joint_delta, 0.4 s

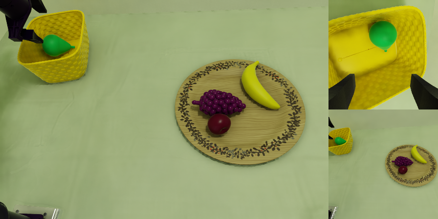R joints 7 109 -85 -1 46 -80, 464 55 157, 42 3 -91, 91 -5 42, 76. Camera -31 -333 511, 54 12 -83, 5 -99 -11

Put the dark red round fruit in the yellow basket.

R402441583558515513507
